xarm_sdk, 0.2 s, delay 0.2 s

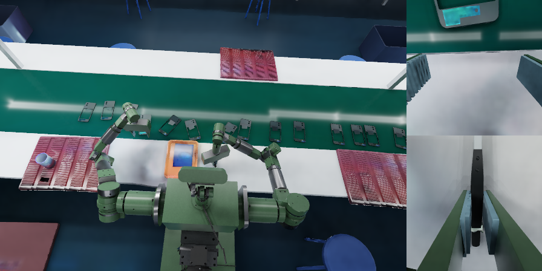R 326 -66 24, 0 -1 -100, 42 -91 1, 11. L 469 394 61, 0 -3 -100, -3 -100 3, 86. Camera -193 2 1247, 50 1 -87, 5 -100 2
right.set_servo_cartesian([326.5, -66.5, 24.0, 179.5, 0.4, 24.7])
right.set_gripper_position(108)
left.set_servo_cartesian([469.4, 393.6, 60.8, 178.4, 0.0, -1.5])
left.set_gripper_position(849)

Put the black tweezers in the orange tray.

right.set_servo_cartesian([316.8, -32.3, 52.5, 179.8, 0.3, 8.9])
right.set_gripper_position(57)
left.set_servo_cartesian([469.3, 393.5, 60.8, 178.4, 0.0, -1.5])
